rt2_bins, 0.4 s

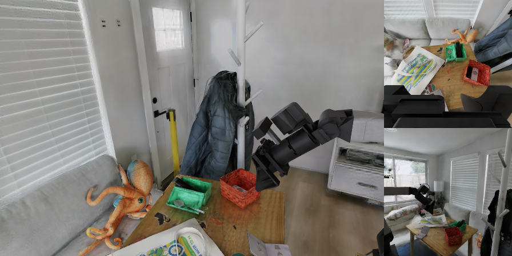R 339 0 222, 73 1 -69, 1 -100 0, 73. Camera 215 578 623, 49 -79 -36, -86 -50 -6

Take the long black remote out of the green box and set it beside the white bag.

0 154 122 125 128 123 131 95
